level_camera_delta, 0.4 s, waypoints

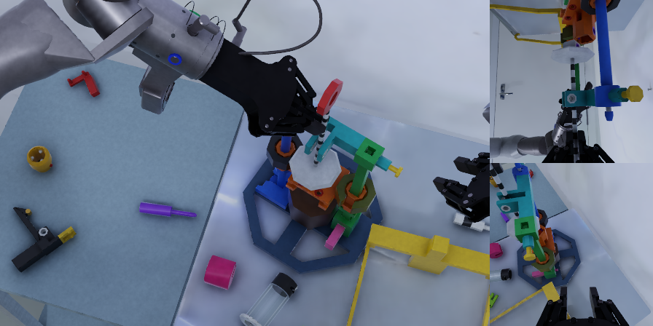R 240 819 347, -49 71 51, 72 0 69, 28. L 77 736 373, 82 50 -27, 32 0 95, 6. Camera 1031, 0 91 41, 100 0 0

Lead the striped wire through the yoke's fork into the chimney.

R500500500500500500501 L508500511500500500494
